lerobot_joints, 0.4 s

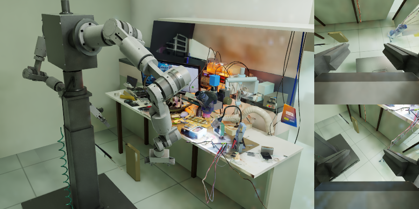R joints 71 -36 -129 -86 5 -14 33, 293 -474 126, 43 55 -72, 79 -61 0, 74. L joints 107 108 -33 -81 57 69 -79, 290 143 129, 57 -5 -82, -9 -100 0, 74. Torso joints 176. Base. Camera -440 -1473 907, 55 76 -34, 81 -58 0
{"right_j1.pos": 71.5, "right_j2.pos": -35.6, "right_j3.pos": -129.3, "right_j4.pos": -85.9, "right_j5.pos": 4.9, "right_j6.pos": -13.6, "right_j7.pos": 33.4, "right_grip.pos": 100, "left_j1.pos": 107.2, "left_j2.pos": 108.4, "left_j3.pos": -32.6, "left_j4.pos": -81.0, "left_j5.pos": 57.1, "left_j6.pos": 69.5, "left_j7.pos": -79.2, "left_grip.pos": 100, "t1.pos": 176.0, "forward.pos": 0.0, "left.pos": 0.0, "turn_left.pos": 0.0}

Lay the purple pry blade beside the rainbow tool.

{"right_j1.pos": 71.5, "right_j2.pos": -35.6, "right_j3.pos": -129.3, "right_j4.pos": -85.9, "right_j5.pos": 4.9, "right_j6.pos": -13.6, "right_j7.pos": 33.4, "right_grip.pos": 100, "left_j1.pos": 107.2, "left_j2.pos": 108.4, "left_j3.pos": -32.6, "left_j4.pos": -81.0, "left_j5.pos": 57.1, "left_j6.pos": 69.5, "left_j7.pos": -79.2, "left_grip.pos": 100, "t1.pos": 176.0, "forward.pos": 20.0, "left.pos": 2.3, "turn_left.pos": 0.0}
